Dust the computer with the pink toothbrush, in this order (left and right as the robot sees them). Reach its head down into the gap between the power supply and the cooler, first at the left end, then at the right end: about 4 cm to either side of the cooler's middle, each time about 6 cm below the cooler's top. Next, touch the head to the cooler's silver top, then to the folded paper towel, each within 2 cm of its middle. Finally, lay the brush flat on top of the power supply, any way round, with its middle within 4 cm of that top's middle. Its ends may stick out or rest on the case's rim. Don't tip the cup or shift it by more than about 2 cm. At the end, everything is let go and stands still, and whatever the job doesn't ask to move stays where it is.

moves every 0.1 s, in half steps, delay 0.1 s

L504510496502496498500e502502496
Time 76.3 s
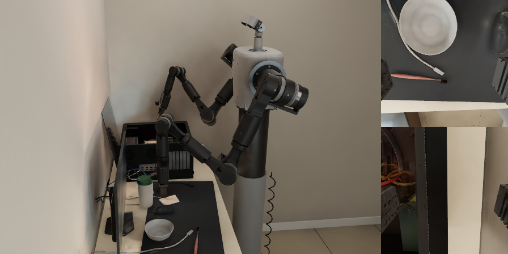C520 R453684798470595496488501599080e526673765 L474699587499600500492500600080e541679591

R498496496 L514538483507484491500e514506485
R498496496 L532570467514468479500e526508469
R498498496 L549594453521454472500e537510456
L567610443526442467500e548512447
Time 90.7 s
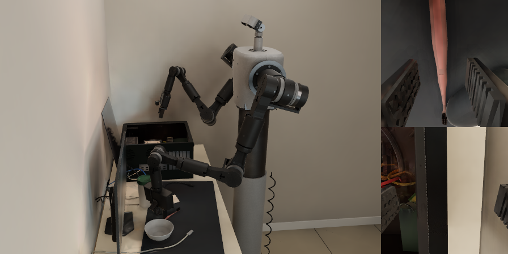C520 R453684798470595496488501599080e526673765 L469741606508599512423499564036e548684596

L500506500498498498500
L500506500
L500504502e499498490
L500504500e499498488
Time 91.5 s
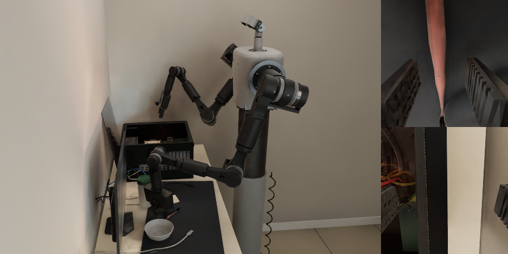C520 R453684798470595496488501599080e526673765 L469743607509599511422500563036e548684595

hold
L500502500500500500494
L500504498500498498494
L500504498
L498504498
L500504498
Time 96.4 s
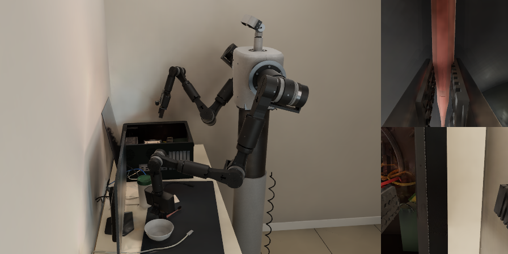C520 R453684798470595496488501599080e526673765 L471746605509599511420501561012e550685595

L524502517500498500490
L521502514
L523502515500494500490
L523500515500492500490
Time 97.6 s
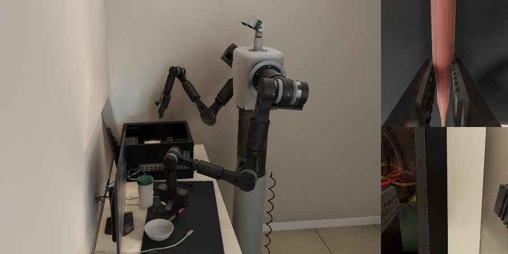C520 R453684798470595496488501599080e526673765 L485746614507599512412501547012e564691600

L524502517500488500490
L524504517502488500490
L521504514502488500490e524506501
L519504514500488500490e521506494
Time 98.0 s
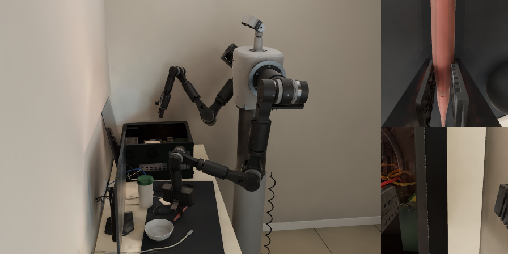C520 R453684798470595496488501599080e526673765 L490746617506599513408500539012e569693604

L517504512500490500490
L515504508500492500490
L511504507500492500490
L511506507500490500490
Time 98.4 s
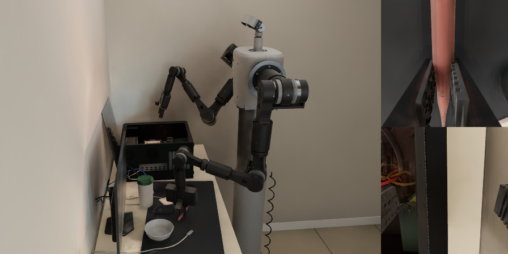C520 R453684798470595496488501599080e526673765 L493747618505599513405501532012e573694604

L507504507500494500490
L504504504e502500482
Le499500476
L500502496500500500519
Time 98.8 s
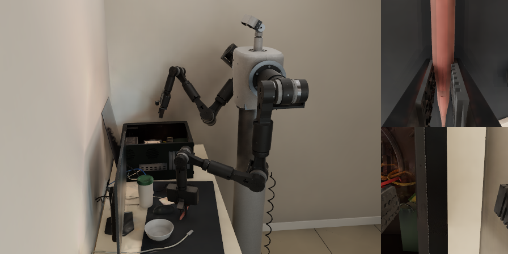C520 R453684798470595496488501599080e526673765 L494748620504599513404500528012e575694605

L500500498500500500519
L500500500500500500510
hold
hold
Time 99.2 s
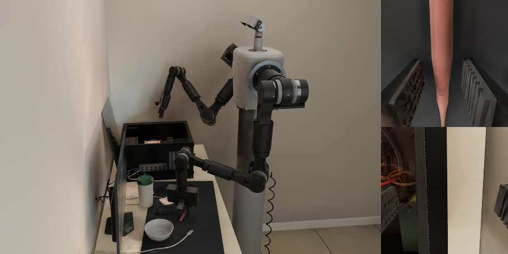C520 R453684798470595496488501599080e526673765 L494748620504599513404500528030e575694603

hold
L500496498515500496500
L498492496529500491500
L493490487531498491500
L493490487531498491500
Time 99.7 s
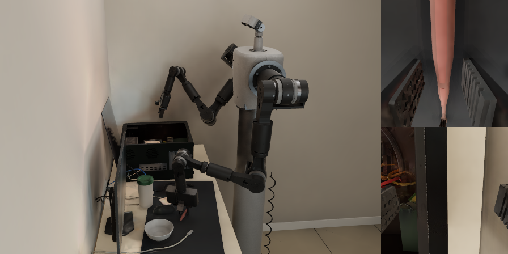C520 R453684798470595496488501599080e526673765 L494747620508596528404500528030e573694601

L495492491533498492500
L495490489533498492500
L495490489531500491500
L493492487531500491500
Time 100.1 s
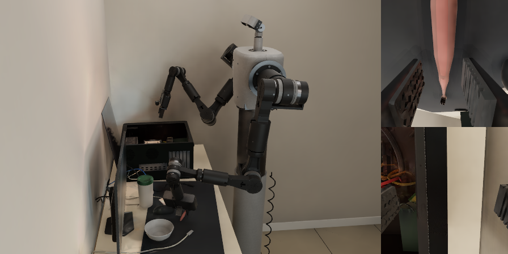C520 R453684798470595496488501599080e526673765 L494745619515585551404500528030e568692597

L495492487531498489500
L495492489531498489500
L495494491517498496500
L497498494
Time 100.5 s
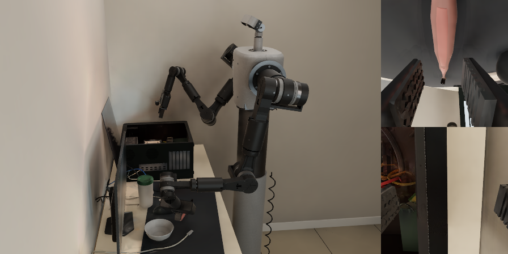C520 R453684798470595496488501599080e526673765 L494743618520570569404500528030e562689593

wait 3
L500502500
L500504500500502500500
L500504500
L500504500
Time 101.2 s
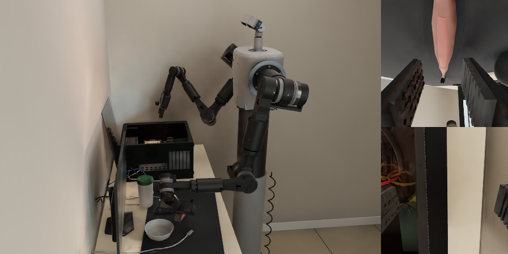C520 R453684798470595496488501599080e526673765 L494744617520569569404500528030e561689592

L498504500500502500500
L500506498
hold
L500504500
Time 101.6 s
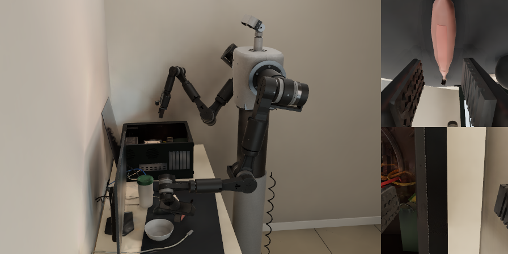C520 R453684798470595496488501599080e526673765 L494744617521569569404500529030e560688592

L500504500
L500504500
L500506500
L500506500
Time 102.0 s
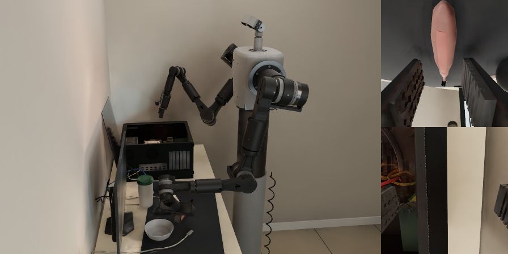C520 R453684798470595496488501599080e526673765 L494745617521569569404500529030e560688591

L500504500
L500504500
L498506500
L500506500
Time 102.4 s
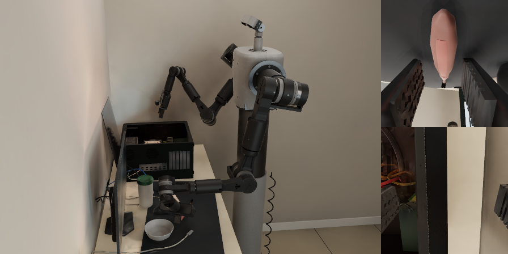C520 R453684798470595496488501599080e526673765 L494746617521569569404500529030e560688591

L500504500
L500504500
L500500500
L500500500
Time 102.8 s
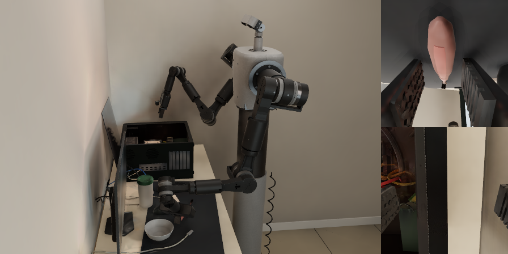C520 R453684798470595496488501599080e526673765 L494747617521569569404500529030e560688591

hold
L502500500
hold
L498500500500500500470
L500500500500500500470
L500500500500500500486
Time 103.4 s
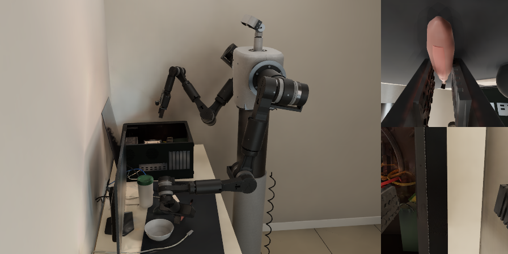C520 R453684798470595496488501599080e526673765 L493747617521569569404500529012e560688591

L500500500500500500490
L500500500500500500490
L500500500500500500490
L500484500
L500470500
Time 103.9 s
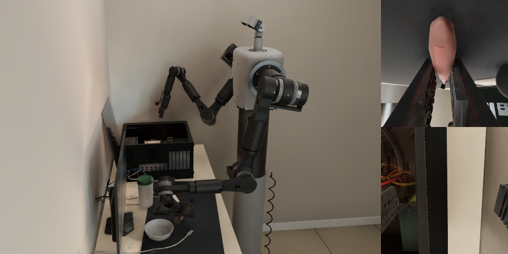C520 R453684798470595496488501599080e526673765 L493746617521569569404500529011e560688591

L500480500
L500496500
hold
hold
